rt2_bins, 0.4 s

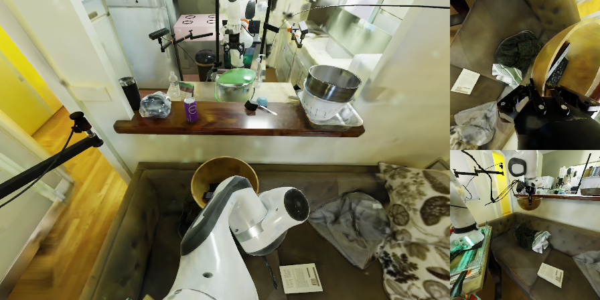R 510 83 288, 17 37 -91, 35 84 41, 18. Camera 225 -2 967, 56 35 -75, 53 -85 0

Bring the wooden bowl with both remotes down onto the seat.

0 117 117 92 128 128 157 255
